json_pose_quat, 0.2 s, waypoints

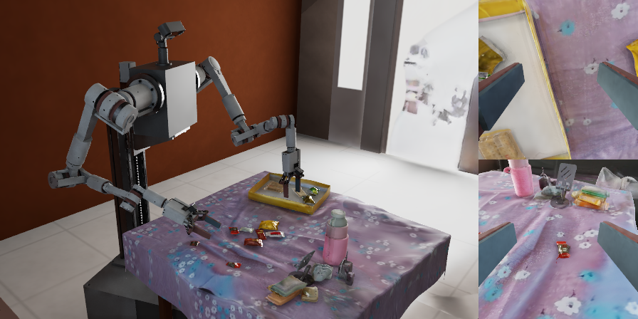R 399 -411 118, 94 -1 -35, 0 -100 3, 78. L 559 41 91, 7 -5 -100, -39 -92 2, 74. Camera 949 -1676 884, -32 88 -34, 94 34 0
{"right": {"position": [0.399, -0.411, 0.118], "rotation": [0.012, 0.823, 0.011, 0.568], "gripper": 0.078}, "left": {"position": [0.559, 0.041, 0.091], "rotation": [0.018, 0.979, -0.197, 0.041], "gripper": 0.074}}

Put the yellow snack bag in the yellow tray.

{"right": {"position": [0.399, -0.413, 0.116], "rotation": [0.013, 0.823, 0.010, 0.568]}, "left": {"position": [0.528, -0.024, 0.090], "rotation": [0.034, 0.996, -0.057, 0.059], "gripper": 0.075}}
